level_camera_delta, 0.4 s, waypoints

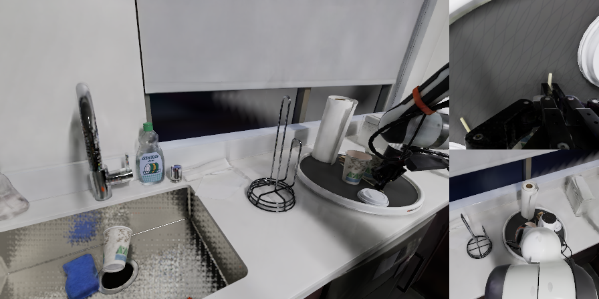R 585 416 673, -3 99 13, -98 0 -22, 3. Camera 450, 2 40 92, 100 -5 0

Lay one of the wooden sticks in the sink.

R493361462500500500497
